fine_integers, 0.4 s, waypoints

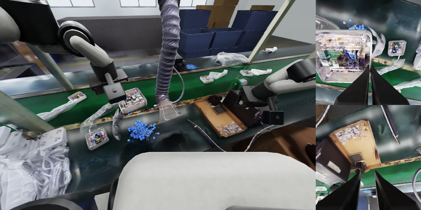R 353 -296 226, 29 0 -96, 2 100 0, 26. L 326 206 285, 0 0 -100, -51 86 0, 2. Base. Camera 63 60 529, 69 -1 -72, 0 -100 1
35305,-29585,22579,288,28426,-29,2626,32567,20613,28518,-8260,30307,61,246,0,0,0

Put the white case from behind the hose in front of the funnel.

35305,-29585,22576,314,28427,-10,2608,32538,20618,28511,-8263,30313,74,0,-1585,-1213,348
